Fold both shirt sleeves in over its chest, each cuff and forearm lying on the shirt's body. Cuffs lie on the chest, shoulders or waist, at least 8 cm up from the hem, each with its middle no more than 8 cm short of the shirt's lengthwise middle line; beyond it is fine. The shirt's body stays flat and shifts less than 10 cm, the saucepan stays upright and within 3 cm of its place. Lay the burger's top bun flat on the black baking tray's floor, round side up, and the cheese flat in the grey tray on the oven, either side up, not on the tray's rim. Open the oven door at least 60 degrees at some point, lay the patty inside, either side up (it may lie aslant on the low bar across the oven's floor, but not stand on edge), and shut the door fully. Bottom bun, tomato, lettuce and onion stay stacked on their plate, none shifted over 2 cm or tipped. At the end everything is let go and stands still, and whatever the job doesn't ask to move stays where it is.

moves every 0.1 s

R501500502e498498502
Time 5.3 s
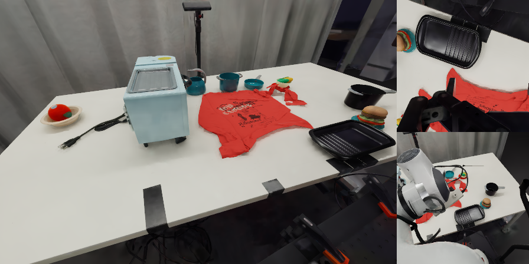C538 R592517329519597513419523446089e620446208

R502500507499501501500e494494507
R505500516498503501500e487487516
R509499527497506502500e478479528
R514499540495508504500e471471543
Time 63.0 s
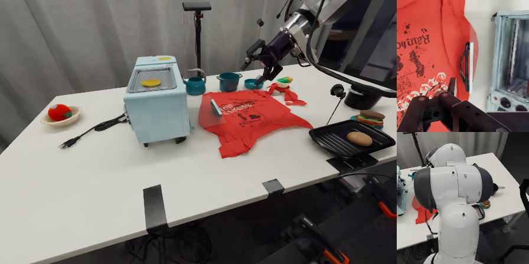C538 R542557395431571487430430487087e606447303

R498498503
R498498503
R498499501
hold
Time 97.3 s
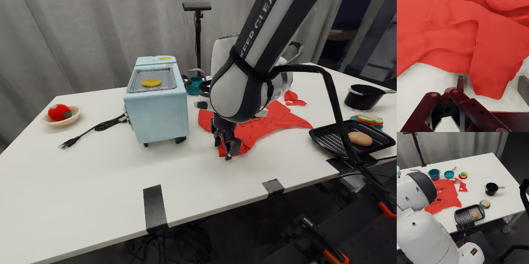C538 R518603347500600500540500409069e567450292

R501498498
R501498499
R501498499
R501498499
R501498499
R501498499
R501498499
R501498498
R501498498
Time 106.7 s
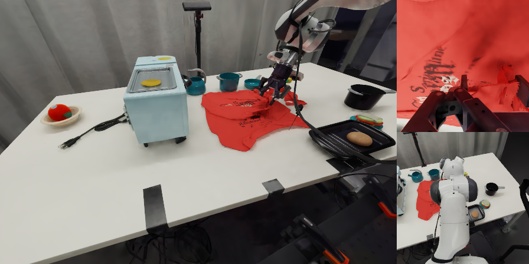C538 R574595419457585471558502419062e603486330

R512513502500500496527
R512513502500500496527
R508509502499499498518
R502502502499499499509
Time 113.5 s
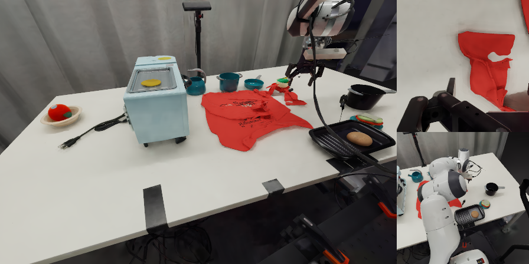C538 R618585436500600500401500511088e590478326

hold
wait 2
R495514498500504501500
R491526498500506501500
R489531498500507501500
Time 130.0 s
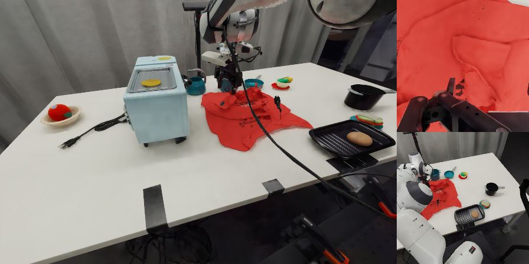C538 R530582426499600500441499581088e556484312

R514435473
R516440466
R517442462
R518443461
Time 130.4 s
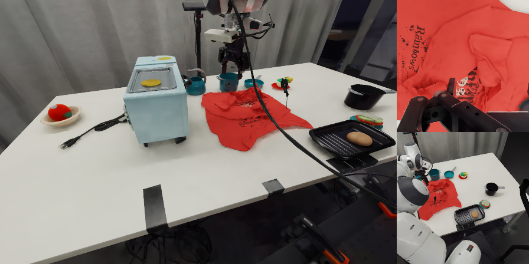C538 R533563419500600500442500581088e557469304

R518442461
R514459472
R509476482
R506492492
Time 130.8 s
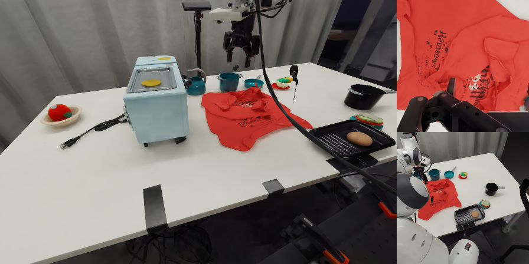C538 R536550410498600498441500581088e560458296

R505500499
R504501504502500497500
R503499507503500497500
R502497508503500498500
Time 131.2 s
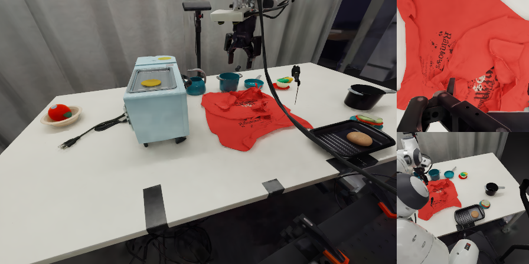C538 R537551408499600498441501581088e560457295

R501497508503500499500
R500498507
R500499505
R500499504
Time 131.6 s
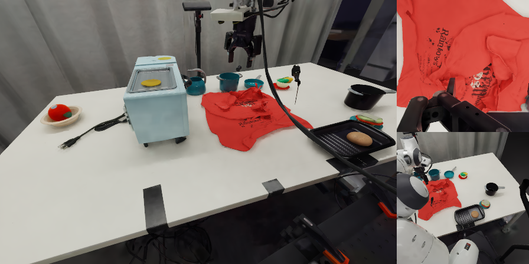C538 R537550410500600500441500581088e560457295

R500500502
hold
hold
hold
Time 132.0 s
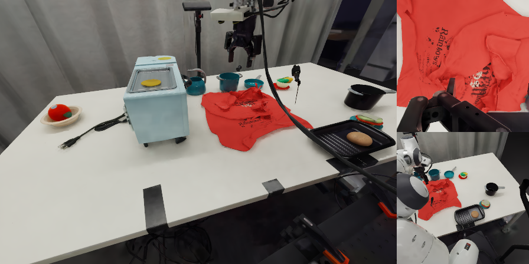C538 R537550410500600500441500581088e560457295

hold
hold
hold
hold
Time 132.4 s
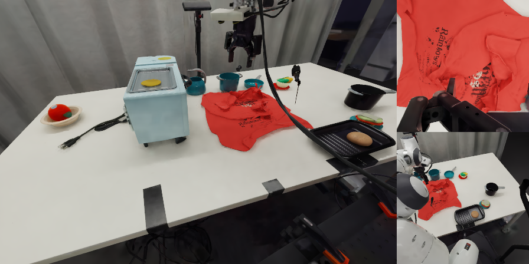C538 R537550410500600500441500581088e560457295

hold
hold
hold
hold
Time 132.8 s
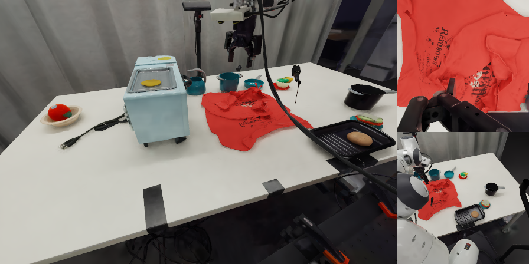C538 R537550410500600500441500581088e560457295

done
